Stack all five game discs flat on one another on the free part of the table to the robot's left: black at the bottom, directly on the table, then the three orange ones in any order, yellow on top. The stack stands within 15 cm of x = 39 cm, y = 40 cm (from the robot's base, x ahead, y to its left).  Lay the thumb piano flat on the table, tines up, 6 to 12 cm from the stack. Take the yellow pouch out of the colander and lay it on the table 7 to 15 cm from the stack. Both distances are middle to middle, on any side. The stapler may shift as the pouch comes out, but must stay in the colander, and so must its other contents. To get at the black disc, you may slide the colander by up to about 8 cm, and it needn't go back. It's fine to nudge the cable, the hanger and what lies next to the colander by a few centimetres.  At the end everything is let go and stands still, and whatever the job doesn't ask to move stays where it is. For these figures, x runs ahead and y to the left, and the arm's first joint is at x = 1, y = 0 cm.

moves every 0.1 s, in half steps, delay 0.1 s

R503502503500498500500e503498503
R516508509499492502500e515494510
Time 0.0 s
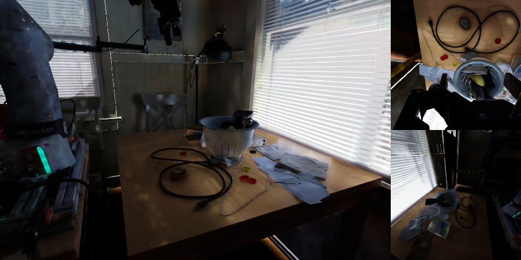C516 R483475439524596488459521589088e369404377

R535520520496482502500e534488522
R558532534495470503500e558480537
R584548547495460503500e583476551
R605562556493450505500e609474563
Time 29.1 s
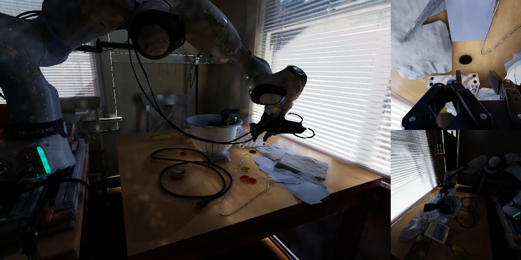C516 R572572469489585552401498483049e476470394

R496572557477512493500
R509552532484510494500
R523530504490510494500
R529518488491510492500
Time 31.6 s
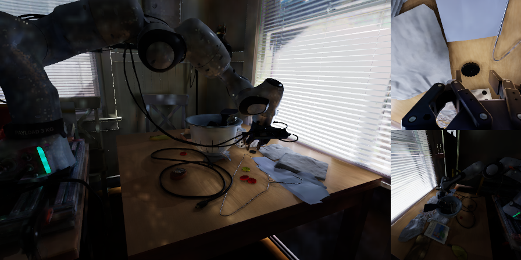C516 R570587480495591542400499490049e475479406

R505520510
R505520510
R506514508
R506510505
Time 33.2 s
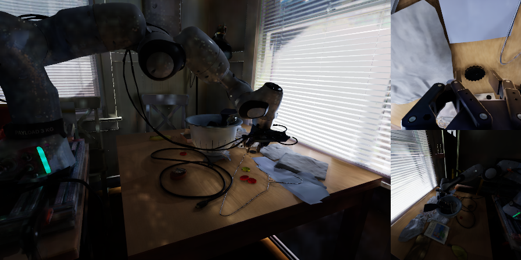C516 R571590482496591542400500490049e474484408

hold
R498500499500498500460
R498500499500498500460
R498500499500498500460
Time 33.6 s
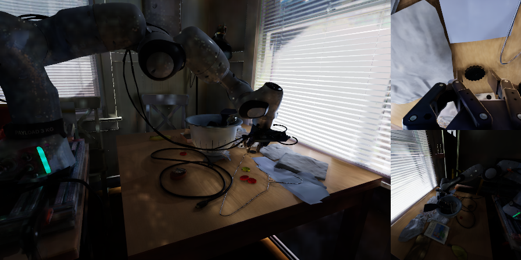C516 R571590482496591542400500490036e474484408

R496504499500498500465
R496504499500498500470
R496504499500498500470
R496504499500498500470
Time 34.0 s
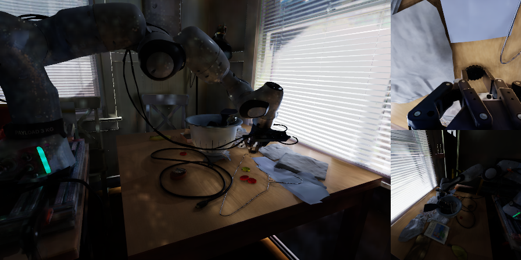C516 R571590481496591542401500490031e474484407

R496504499
R496504499
R496504499
R496504499
R498488490
R500470482
R508448448499500502490
R514426417496500502490
R512408373492500501490
R504400342489500501490
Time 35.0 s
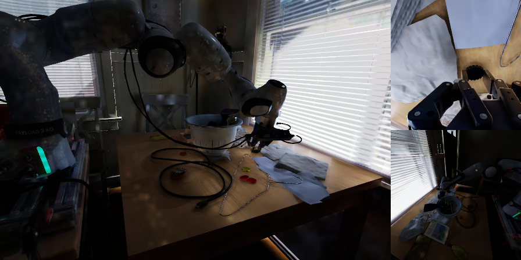C516 R574587476496591541401501490031e475480404

R457410333483498501490
R408424335477498502490
R357444357475498502490
R321458376474500499490
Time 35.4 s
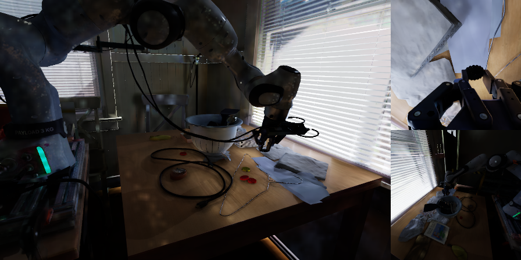C516 R573576450497594533400500490031e473461393

R286474396473498500490
R254492405472500502490
R231504420470500503490
R226506431470504503490
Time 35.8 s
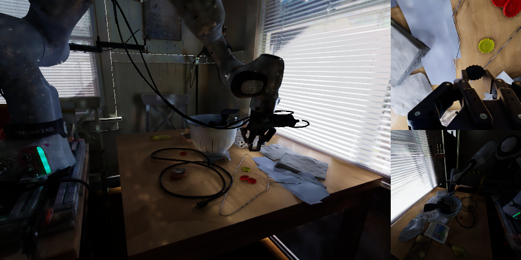C516 R556572439499597524401502488031e467441389

R234496452473504500490
R258478470476506495490
R280464497481506491490
R290460516482506490490
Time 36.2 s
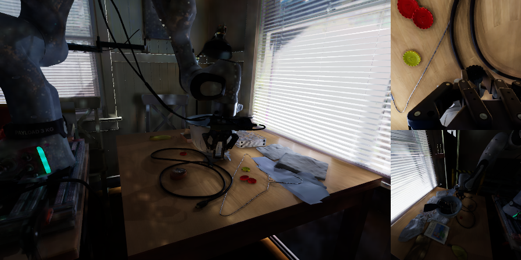C516 R516577433495599510401496487031e454425393

R300460535485506490490
R306462546485506490490
R331466579492506491490
R354468604501508490490
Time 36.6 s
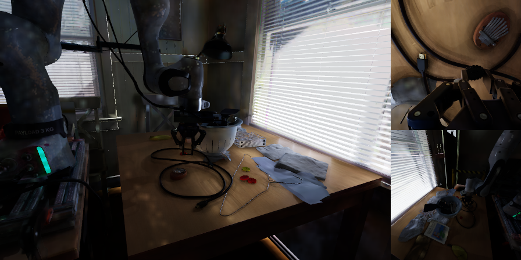C516 R491576440495600502401496487031e443417401

R387470633508508491490
R411474648511506494490
R428480662512506495490
R436482675515508497490
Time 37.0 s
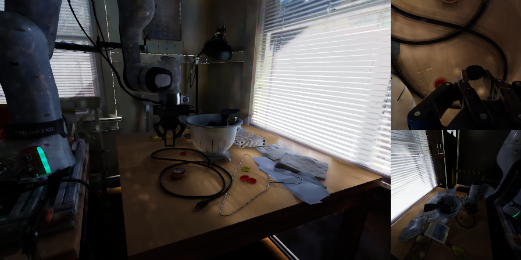C516 R473574459497600503401498486031e435414411

R443492678517508499490
R446502678516508500490
R453520655517510502490
R460534635519510503490
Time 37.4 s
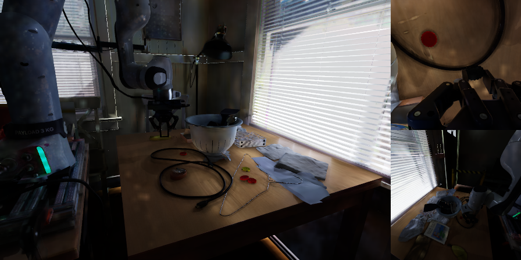C516 R464572483499600508401500486031e433416419

R471550610523510504490
R479564591526510504490
R484566573526508504490
R485562563523508504490
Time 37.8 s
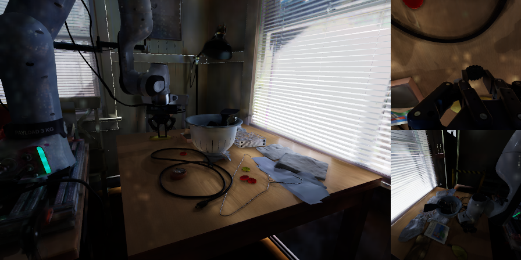C516 R460579498498599516401500486031e436424427

R488546550519508503490
R490532542514506502490
R494518534510506501490
R495510527508504499490
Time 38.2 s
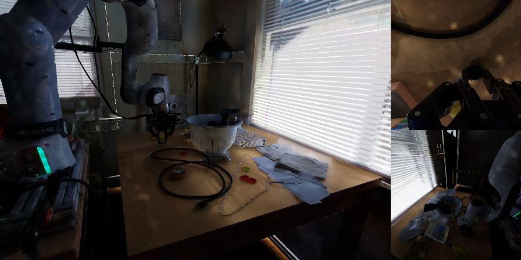C516 R458588502497598522401499488031e441432432

R497502524508504499490
R497496521508504499490
R498492517507504498490
R497492516506504500490
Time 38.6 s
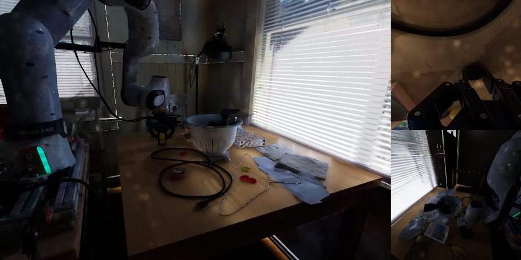C516 R458590503496597523401499488031e442434433

R497492516506504500490
R497492516506504500490
R495494515506504500490
R494496510
R493496508
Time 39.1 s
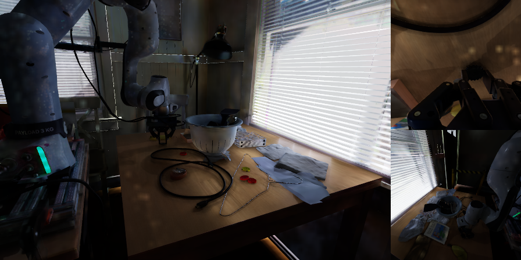C516 R458589505497597524401500488031e442434433

R495498503
hold
hold
hold
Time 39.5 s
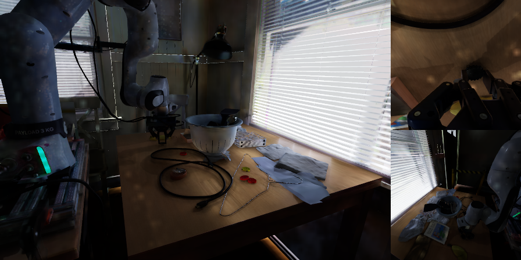C516 R458589506497597525401500489031e442434434

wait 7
R501504498
R502508501
R502508501
R502506501
R503504503500500500518
R505502504500500500518
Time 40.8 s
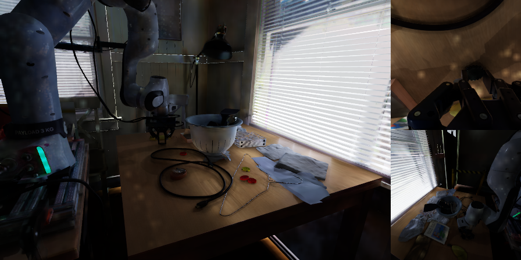C516 R457589505497597525401499490031e442434434

R505502504500500500518
R505502504500500500511
R505502504
R505502504
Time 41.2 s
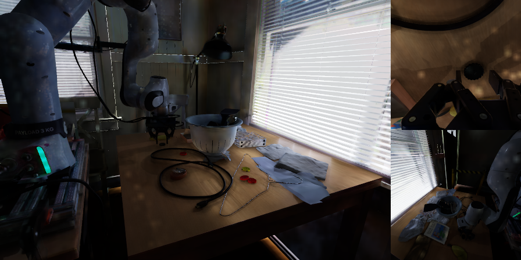C516 R457589505497597525401499490049e442434434

R505502504
R504502501
hold
hold
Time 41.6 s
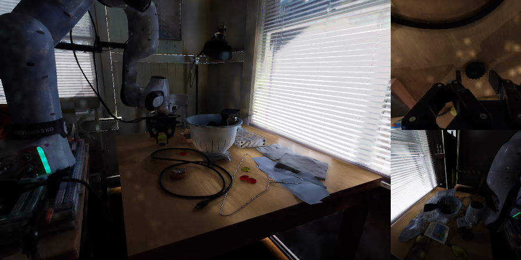C516 R458590506497597525401500490049e442434434

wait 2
R498480499
R498460499
R504428480493498499500
R509398460486498498500
R518396418461502496500
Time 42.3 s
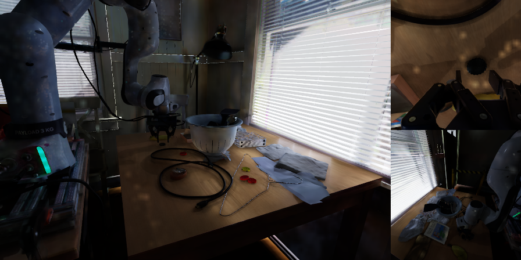C516 R459587507497597525400499490049e441432432

R523404379443506493500
R529424351454532492500
R533442338475558489500
R536464322491574489500
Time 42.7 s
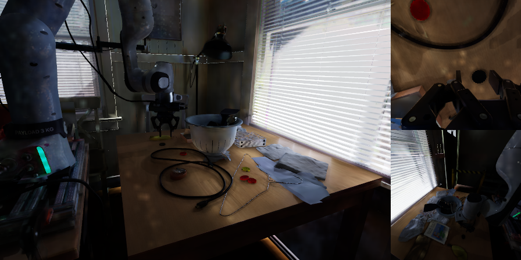C516 R465576494499600505400499499049e433422427

R537478307499580489500
R544480321503584487500
R545480338506586487500
R553478360509586487500
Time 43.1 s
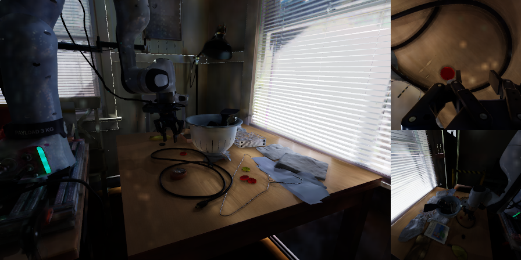C516 R474575467506600501408505539049e429416421

R559478374509588487500
R574478384510588488500
R587480390510588488500
R602484398509588487500
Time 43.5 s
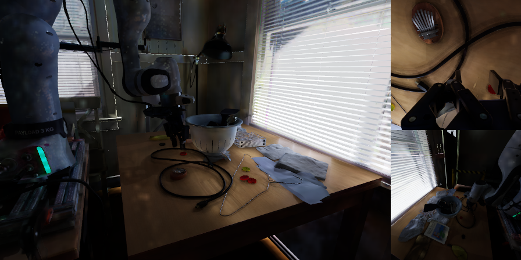C516 R487574447513599500435508575049e430414418

R615488398509588487500
R624494406509588487500
R631502413509588487500
R633508420506588487500
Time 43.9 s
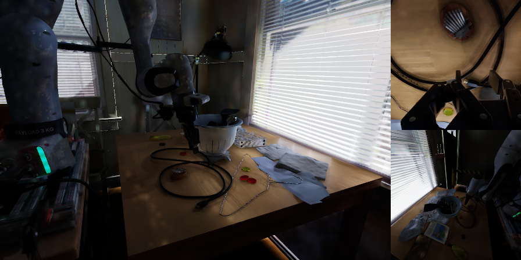C516 R503572432519598498475507597049e434416416

R632514427506588487500
R630520436506588490500
R631524441505586491500
R617534456504572495500
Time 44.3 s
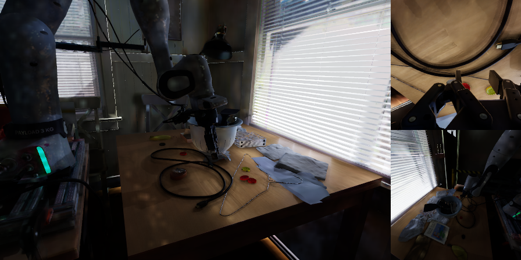C516 R525572419524597492526502596049e441422419

R604542469503558497500
R587558485501536498500
R576568495500520500500
R555562500499510502500
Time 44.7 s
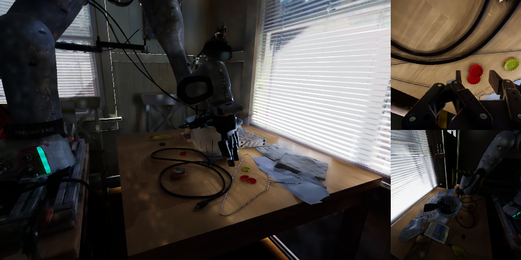C516 R538577416524596488546499589049e447430423

R540554506500506503500
R523534507
R512518508
R505506507
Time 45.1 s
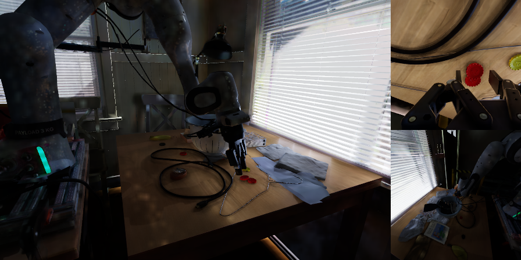C516 R544584415524596486548500588049e453438425

R500500506
hold
hold
hold
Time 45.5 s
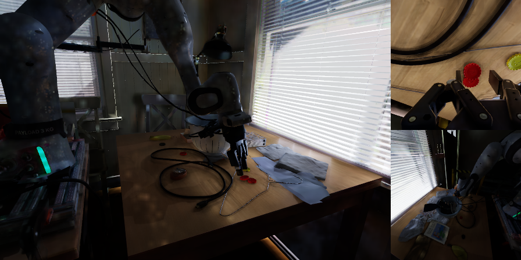C516 R545584416523596487549500587049e453439425

R496500499
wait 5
R500506497
R504512495
R507518495
R510522495
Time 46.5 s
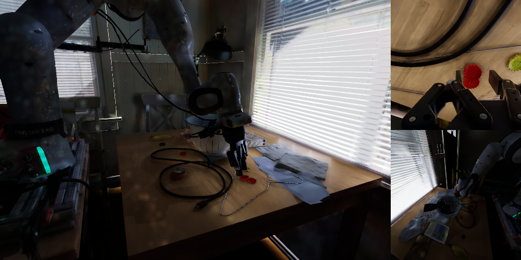C516 R544585416522597487550500587049e454439424

R512524495
R514522496
R517524496
R517524496
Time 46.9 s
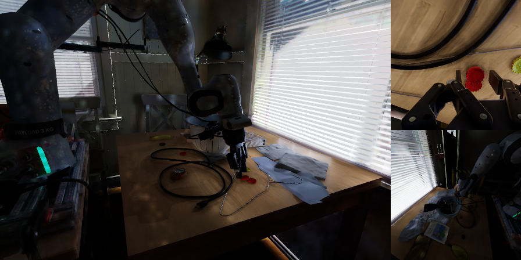C516 R544587416521597487551500586049e455440424

R515520497
R515516497
R514510499
R514508499
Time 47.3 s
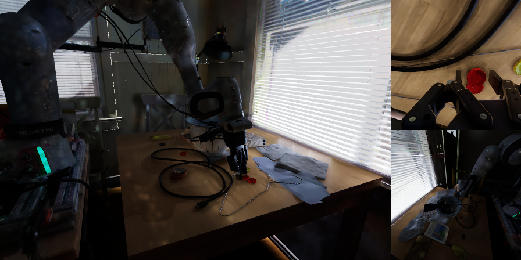C516 R544589415521597487551500586049e456442424

R514508499
R513508501
R511508499
R510506498
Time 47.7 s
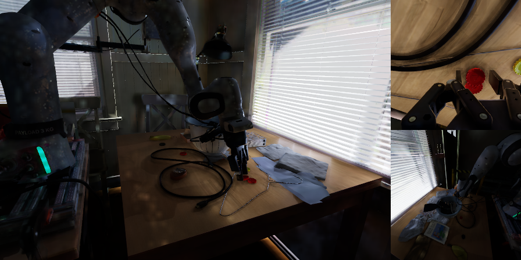C516 R545589415521597487551500586049e456442424

R507504498
R504500498
hold
hold
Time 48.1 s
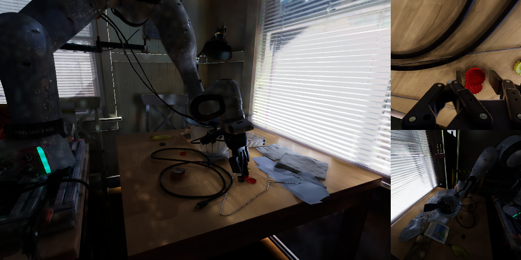C516 R546590415523597487550500587049e457444424

hold
hold
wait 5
R498498499500500500460
R498498499500500500460
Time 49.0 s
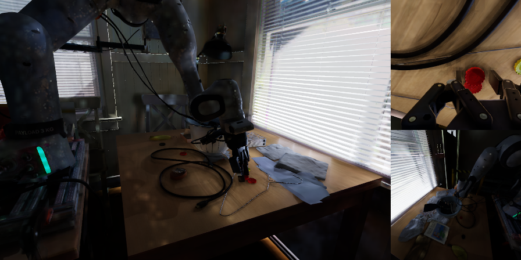C516 R546590415523596487549500587047e457444424

R498498499500500500460
R497498500500500500465
R497498500500500500469
R497498500500500500469
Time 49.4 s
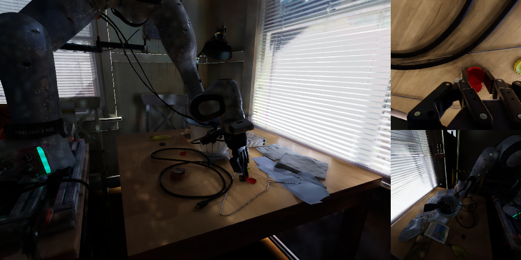C516 R546590415523596487549500587031e457443424

R497498500500500500469
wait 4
R498478496
R498460493
R480426493500498500490
R460400494500494503490
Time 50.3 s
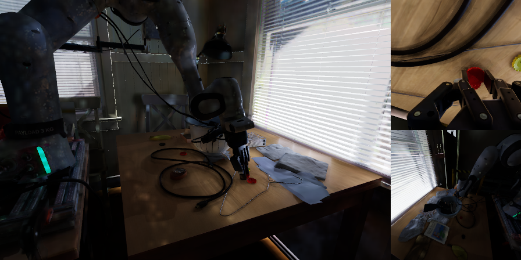C516 R547587415524596487549499587031e455441424

R403408511498482509490
R352426527498468514490
R310452542498462517490
R295468547498458517490
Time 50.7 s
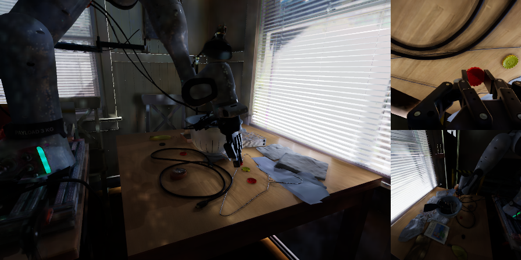C516 R537576417523597490541500591031e447430422

R299474561500456516490
R308478574499454513490
R327478596501454511490
R342480612502454513490
